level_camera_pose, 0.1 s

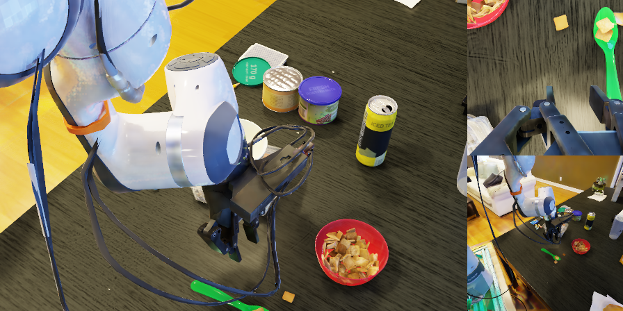R 17 791 549, 20 97 -16, -62 0 -78, 42. Camera 862, 0 73 69, 100 0 0
R504698387520597484438500422042

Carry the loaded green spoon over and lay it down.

R487694381532593481447501415042
